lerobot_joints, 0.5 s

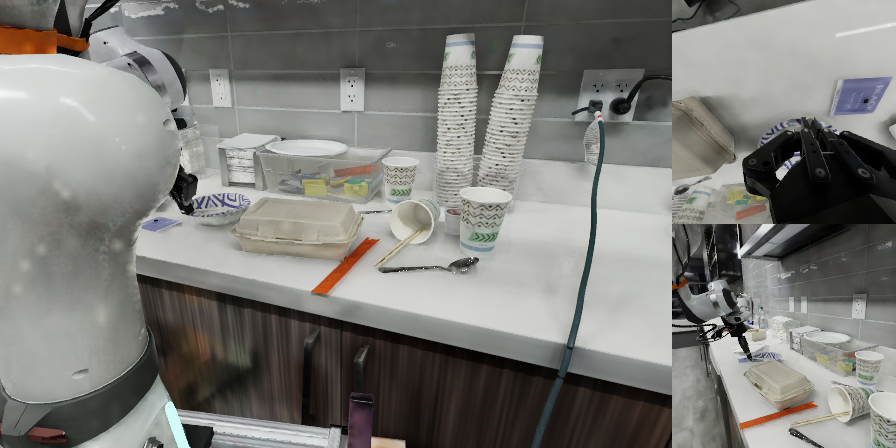R joints -17 4 34 -146 -43 159 80, 476 149 52, 28 -12 -95, 41 91 0, 9. Camera -250 -262 332, 92 12 -38, 12 -99 0
{"j1.pos": -16.5, "j2.pos": 3.6, "j3.pos": 34.0, "j4.pos": -146.1, "j5.pos": -42.6, "j6.pos": 158.7, "j7.pos": 79.8, "grip.pos": 10}

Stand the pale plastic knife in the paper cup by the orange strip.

{"j1.pos": -15.4, "j2.pos": -8.5, "j3.pos": 32.8, "j4.pos": -146.2, "j5.pos": -6.3, "j6.pos": 150.8, "j7.pos": 53.8, "grip.pos": 0}
